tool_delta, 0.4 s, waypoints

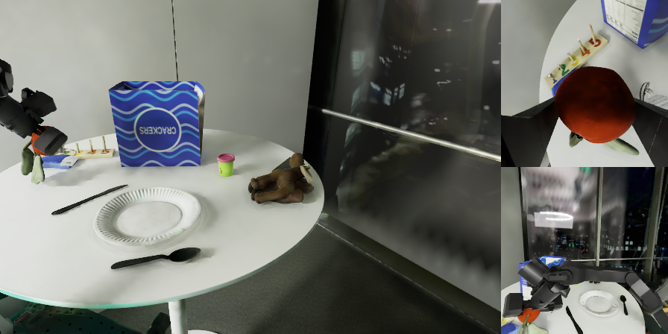R -524 290 764, 1 72 70, 87 34 -37, 68. Camera 401, 1 41 91, 100 -3 0

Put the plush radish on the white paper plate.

R510499487502502501459
